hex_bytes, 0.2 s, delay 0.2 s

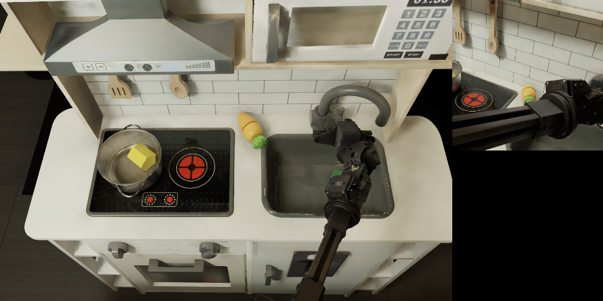R 168 627 410, 4 48 87, -100 0 4, 19. Camera 727, -4 86 50, 100 5 0

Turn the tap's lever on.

7F981386B8007FE7F4A44
